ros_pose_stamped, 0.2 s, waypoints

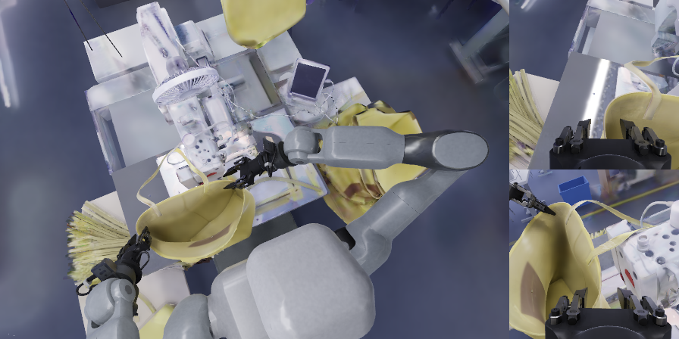R 344 18 675, 10 76 -64, 92 -31 -23, 46. L 296 330 676, 60 -7 -80, 17 -96 21, 45. Camera 120 9 1594, 24 -10 -97, -39 -92 0
right_pose: {position: {x: 0.3442, y: 0.0182, z: 0.6749}, orientation: {x: -0.763, y: -0.488, z: -0.274, w: 0.323}}
right_gripper: {position: 0.0458}
left_pose: {position: {x: 0.2958, y: 0.3303, z: 0.6762}, orientation: {x: 0.941, y: 0.113, z: 0.309, w: 0.074}}
left_gripper: {position: 0.0452}

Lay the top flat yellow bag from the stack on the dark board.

right_pose: {position: {x: 0.3443, y: 0.0187, z: 0.6778}, orientation: {x: -0.762, y: -0.489, z: -0.275, w: 0.324}}
right_gripper: {position: 0.0463}
left_pose: {position: {x: 0.2952, y: 0.3291, z: 0.6774}, orientation: {x: 0.941, y: 0.113, z: 0.309, w: 0.075}}
left_gripper: {position: 0.0460}
